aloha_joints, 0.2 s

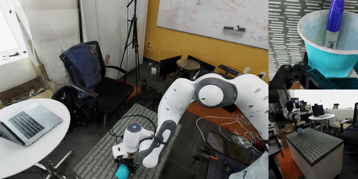R joints -12 59 22 -111 -27 168 -67, 542 186 56, 0 24 -97, -100 -4 -1, 75. Camera 360 471 951, 38 -68 -62, -85 -52 6
[-0.209, 1.025, 0.390, -1.943, -0.479, 2.927, -1.165, 0.85]

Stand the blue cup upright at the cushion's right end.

[-0.216, 1.019, 0.397, -1.947, -0.479, 2.913, -1.167, 0.85]
